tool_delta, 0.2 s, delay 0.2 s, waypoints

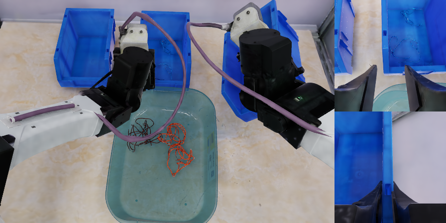R 256 442 380, 42 29 86, 64 -77 -5, 11. L -56 580 456, 6 35 93, 100 -4 -5, 40. Camera 725, 3 87 49, 100 -3 0

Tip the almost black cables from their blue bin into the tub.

R523455560525511532489 L499497501501499499499
